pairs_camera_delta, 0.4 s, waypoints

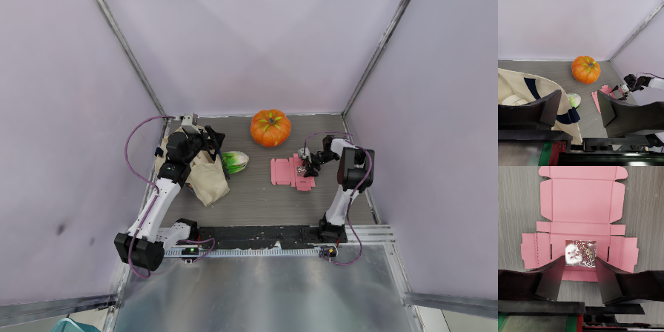R 299 21 1053, -67 38 64, -1 -87 50, 64. L -143 -129 802, 42 -71 56, 85 11 -51, 79. Camera 951, -3 -50 -87

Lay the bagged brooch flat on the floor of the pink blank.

R: position x=+1 y=+1 z=-3 rotation rx=-0.5 ry=+0.1 rz=-0.1 grip=+13 | L: position x=+59 y=+8 z=+0 rotation rx=+1.0 ry=-0.8 rz=+6.5 grip=-9
